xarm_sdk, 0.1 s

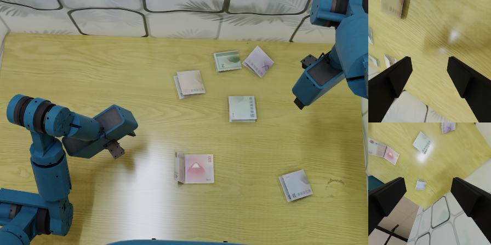R 425 -251 272, -6 6 -100, 64 -77 -8, 68. L 354 167 111, 16 -24 -96, -49 82 -29, 52. Camera 66 5 1229, 28 1 -96, 4 -100 0
right.set_servo_cartesian([424.8, -251.5, 271.9, -175.2, 0.1, 39.8])
right.set_gripper_position(802)
left.set_servo_cartesian([353.8, 166.9, 110.9, -163.2, 0.4, -148.7])
left.set_gripper_position(614)

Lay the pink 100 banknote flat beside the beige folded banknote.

right.set_servo_cartesian([427.5, -256.6, 275.0, -176.2, 0.2, 40.7])
right.set_gripper_position(815)
left.set_servo_cartesian([348.9, 155.0, 110.6, -163.3, 0.4, -151.6])
left.set_gripper_position(605)
